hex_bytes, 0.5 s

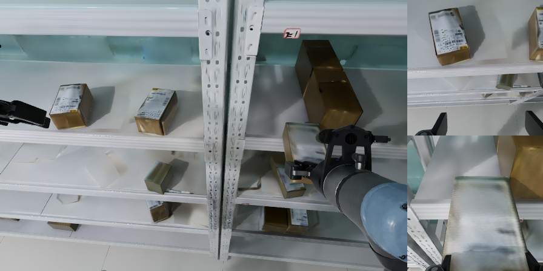R 236 475 327, 7 68 73, 100 0 -9, 74. L -368 343 350, 6 87 49, 99 0 -12, 88. Camera 530, -2 75 66, 100 3 0

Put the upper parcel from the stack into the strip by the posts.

8CE8049278008008009A1800800800800800800000
